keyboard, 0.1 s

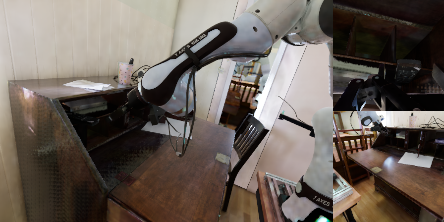R -165 253 573, -69 70 19, -20 7 -98, 73. Camera 434, 5 33 94, 99 -16 0

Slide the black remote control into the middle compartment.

> a1 r1 s3 x1
